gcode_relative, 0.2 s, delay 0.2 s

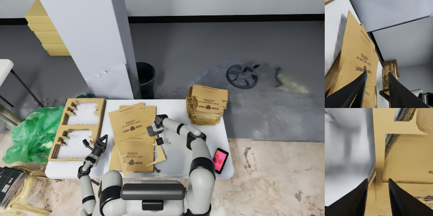R 470 31 68, 19 7 -98, -36 93 -1, 32. L 405 341 145, 94 -34 -10, -1 -30 95, 34. Camera -81 -35 1260, 53 1 -85, -1 -100 -1

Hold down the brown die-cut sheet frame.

T1 G91 G1 X-0.5 Y1.0 Z-4.2 A0.0 B0.0 C0.0 S31.4
T2 G91 G1 X0.0 Y0.0 Z0.0 A0.0 B0.0 C0.0 S34.7
